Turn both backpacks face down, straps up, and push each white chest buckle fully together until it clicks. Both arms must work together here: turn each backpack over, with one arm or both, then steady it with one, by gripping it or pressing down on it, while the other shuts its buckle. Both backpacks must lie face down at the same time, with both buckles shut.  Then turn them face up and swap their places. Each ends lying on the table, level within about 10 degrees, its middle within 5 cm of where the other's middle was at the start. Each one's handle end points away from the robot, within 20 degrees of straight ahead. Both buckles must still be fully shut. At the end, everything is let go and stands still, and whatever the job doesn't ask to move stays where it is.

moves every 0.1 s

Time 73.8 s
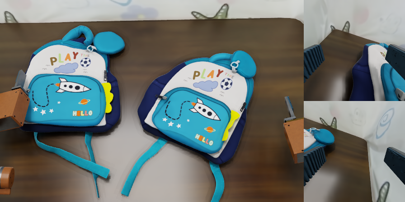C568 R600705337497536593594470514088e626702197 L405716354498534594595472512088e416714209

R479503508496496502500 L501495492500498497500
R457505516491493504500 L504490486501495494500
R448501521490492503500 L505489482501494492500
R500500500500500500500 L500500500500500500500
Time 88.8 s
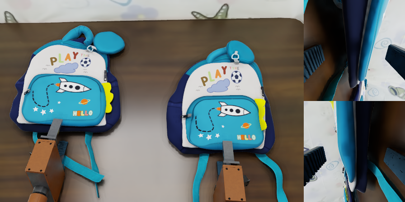C568 R550728306506533594499595467088e578684167 L442727320510535593503406535088e447689174

R500500500
R500501499
R500499499
hold
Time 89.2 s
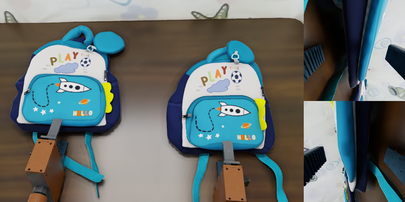C568 R550728306506533594499594467088e578684167 L442727320510535593503406535088e447689174

hold
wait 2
R501497504 L501497504
R501494508 L501493508
R502496516 L502495517
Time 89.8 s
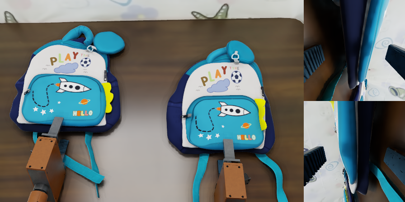C568 R550727308506534594499594466088e576684168 L443727322510536593504407536088e448691176

R502499523 L503498524
R503499525 L503498525
R502498524 L503498523
R502499518 L502498519
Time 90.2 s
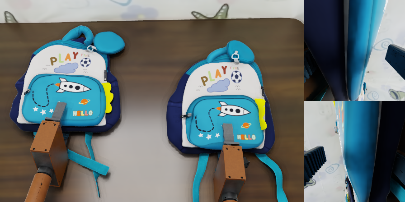C568 R550726318506533594499594467088e575690175 L444726332510535593503406535088e451696185

R502499515 L501498515e497510514
R501499508500500500460 L500499508500500500460e495506506
R500499503501500500460 L500499502500500500460
R500500500501500500460 L500499500500500500460
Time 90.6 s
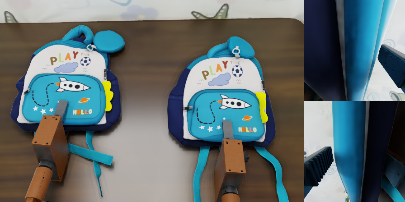C568 R551727320506533594499594467060e575693178 L444727334510537593503407536061e450698188

R500500499500500500460 L500499500501500500460
R500499500500500500460 L500499500501500500460
R500499501500500500460 L500500500500500500460
R500500500500500500460 L500500500500500500460
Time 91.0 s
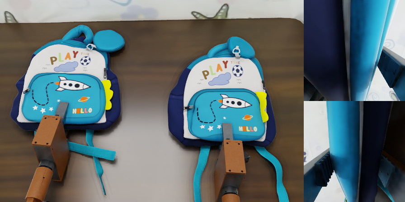C568 R551727320506533594499594467049e575693178 L444727334510536593503407536053e450698188

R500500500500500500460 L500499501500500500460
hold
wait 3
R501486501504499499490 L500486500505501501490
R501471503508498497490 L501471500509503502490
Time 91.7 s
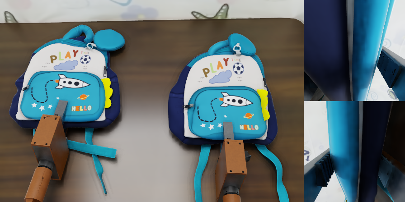C568 R551723321505529596501596471049e577694178 L444723335511532594505405531051e447699188

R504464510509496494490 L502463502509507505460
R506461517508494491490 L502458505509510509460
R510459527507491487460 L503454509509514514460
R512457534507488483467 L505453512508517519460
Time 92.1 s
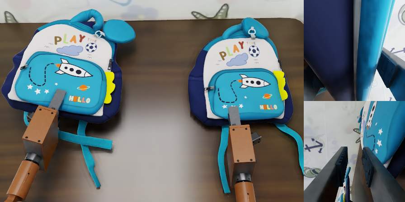C568 R554706330498518598518597483014e590701186 L446705337524524594525405518048e431705190

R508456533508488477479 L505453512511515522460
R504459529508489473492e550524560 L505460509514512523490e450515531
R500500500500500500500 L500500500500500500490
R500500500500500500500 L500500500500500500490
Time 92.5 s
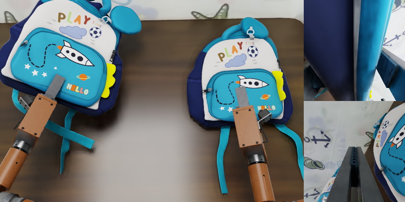C568 R555696337492512599538592491000e604709201 L447695340530519593543410505048e417711199

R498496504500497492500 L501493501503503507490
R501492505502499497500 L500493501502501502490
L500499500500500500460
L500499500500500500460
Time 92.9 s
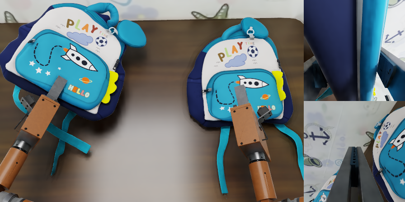C568 R555695338491512599542590493000e606710204 L447694340531520593547412503046e415711199

L500500500500500500460
hold
hold
R508508493495503506540 L501494500504500505490
R515515487489506513540 L503489501508501511490
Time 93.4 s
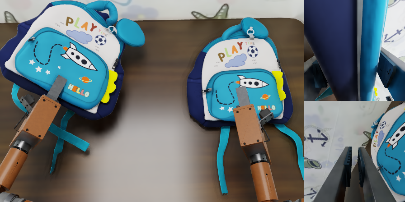C568 R557697336493517598536592486014e605710202 L447692340530517594552415499045e415711199

R513514486487508514540 L504489500509501513490
R510510488488509512540 L504488500510501513490
R508509487489510512540 L504488500510501514490e494500500
R506511484489511513540 L504488500509501515490
